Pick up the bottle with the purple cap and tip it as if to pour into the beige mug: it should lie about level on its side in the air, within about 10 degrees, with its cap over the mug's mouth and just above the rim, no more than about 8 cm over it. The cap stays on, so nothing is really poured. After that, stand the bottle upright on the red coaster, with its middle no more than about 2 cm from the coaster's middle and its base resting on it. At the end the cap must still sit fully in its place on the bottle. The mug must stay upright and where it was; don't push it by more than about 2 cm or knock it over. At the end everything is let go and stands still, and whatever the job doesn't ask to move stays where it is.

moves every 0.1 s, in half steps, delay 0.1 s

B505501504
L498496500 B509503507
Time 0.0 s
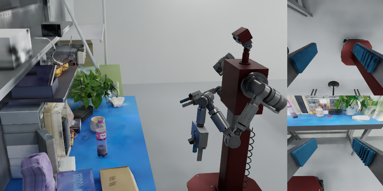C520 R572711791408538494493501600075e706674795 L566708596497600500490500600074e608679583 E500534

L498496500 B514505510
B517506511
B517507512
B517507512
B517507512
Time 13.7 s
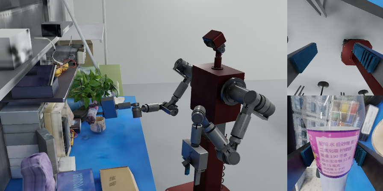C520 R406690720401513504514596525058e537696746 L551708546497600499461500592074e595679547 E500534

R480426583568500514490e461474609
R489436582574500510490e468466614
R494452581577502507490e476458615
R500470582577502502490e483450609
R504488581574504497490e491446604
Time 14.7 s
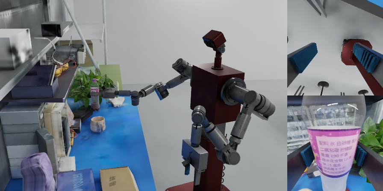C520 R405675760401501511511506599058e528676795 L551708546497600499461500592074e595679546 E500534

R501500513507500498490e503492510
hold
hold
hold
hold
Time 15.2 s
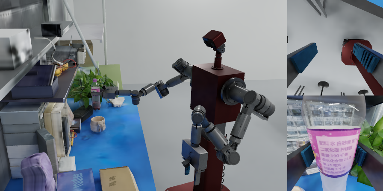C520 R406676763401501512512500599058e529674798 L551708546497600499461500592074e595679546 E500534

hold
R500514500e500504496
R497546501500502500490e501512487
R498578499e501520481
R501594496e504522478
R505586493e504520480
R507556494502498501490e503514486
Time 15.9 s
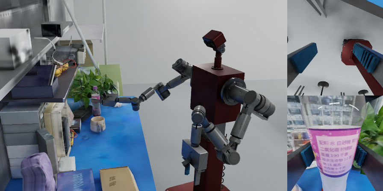C520 R406692764401501513513500599058e530677795 L551708546497600499461500592074e595679546 E500534

R503520497e501506496
hold
hold
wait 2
R500504500
R499508497
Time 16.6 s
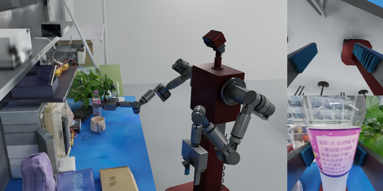C520 R406698763401501511511500599058e530679793 L551708546497600499461500592074e595679546 E500534

R499508497
R501506498
R501506498
R501508498
R501508498
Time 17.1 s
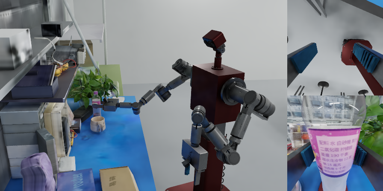C520 R406699763401501512512500599058e530679792 L551708546497600499461500592074e595679546 E500534

R499508497
R499508497
R501504498500500500518
R500502500500500500518
R500500500500500500510
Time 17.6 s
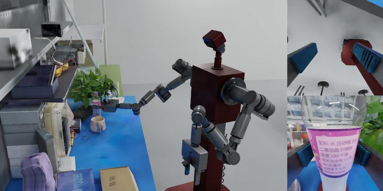C520 R406700763401500512512500599070e530680792 L551708546497600499461500592074e595679546 E500534

hold
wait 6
R510500497e506498507
R537502493e518498520
R569502495502498501500e532498534
R589502497e541494542
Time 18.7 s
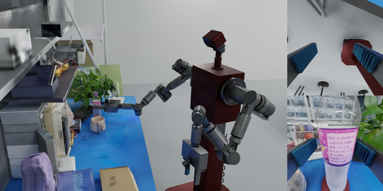C520 R412700761401500511511500599076e532680794 L551708546497600499461500592074e595679546 E500534

R595502499e540492540
R583502503e534492533
R552502505498502499500e520494521
R520500504e506496507
hold
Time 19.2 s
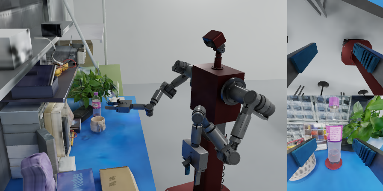C520 R431701760401500511511500599076e540678802 L551708546497600499461500592074e595679546 E500534

hold
hold
hold
hold
hold
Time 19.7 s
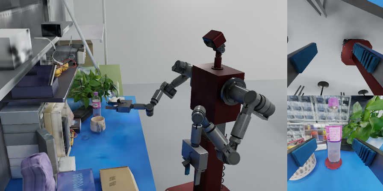C520 R431700761401500512512500599076e540678802 L551708546497600499461500592074e595679546 E500534

hold
hold
hold
hold
hold
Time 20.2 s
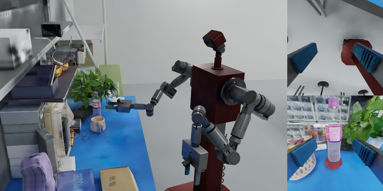C520 R431700761401500512512500599076e540678802 L551708546497600499461500592074e595679546 E500534

hold
hold
hold
hold
hold
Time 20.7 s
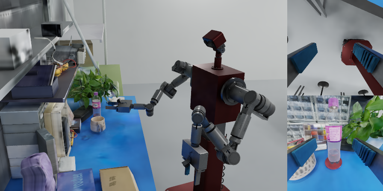C520 R431700761401500512512500599076e540678802 L551708546497600499461500592074e595679546 E500534

done
